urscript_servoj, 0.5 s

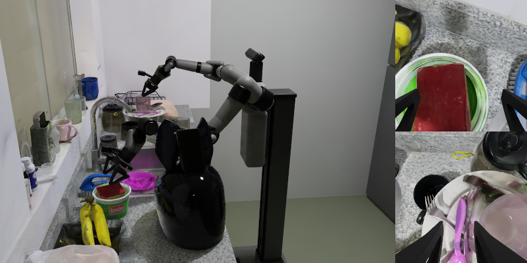R joints -29 77 -2 -94 70 59 -15, 571 -482 243, 66 6 -75, 7 -100 -3, 33. L joints -33 -2 30 -83 -13 71 -10, 686 382 142, 65 20 -73, 35 -94 6, 89. Torso joints 652. Base. Camera 483 1761 821, -10 -93 -34, -99 10 0
servoj([-0.5095, 1.3424, -0.0400, -1.6427, 1.2299, 1.0226, -0.2611]) # right
rq_move(163) # right
servoj([-0.5799, -0.0418, 0.5167, -1.4410, -0.2231, 1.2476, -0.1784]) # left
rq_move(2) # left
set_torso([0.652])
set_base([0.000, 0.000, 0.0000])

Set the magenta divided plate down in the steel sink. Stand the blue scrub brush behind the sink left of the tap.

servoj([-0.4869, 1.3524, 0.0090, -1.5274, 1.1490, 1.0065, -0.3301]) # right
rq_move(159) # right
servoj([-0.5850, -0.0297, 0.5431, -1.4334, -0.2223, 1.2589, -0.1814]) # left
rq_move(0) # left
